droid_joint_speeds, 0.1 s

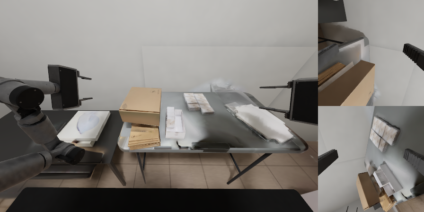R joints 138 -39 -67 -96 75 103 73, 557 -489 292, 80 38 -47, -43 -19 -88, 92. L joints -134 -90 109 -135 1 121 -106, 622 362 299, 85 -7 -52, 52 -3 85, 92. Torso joints 644. Base. Head 0 40. Camera 140 1 590, 76 0 -64, 1 -100 0

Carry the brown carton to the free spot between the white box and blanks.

[0.00, 0.00, 0.00, 0.00, 0.00, 0.00, 0.00, 0.00, 0.00, 0.00, 0.00, 0.00, 0.00, 0.00, 0.00, 0.00, 0.000, 0.022, 0.009, 0.00, 0.00, 0.00]
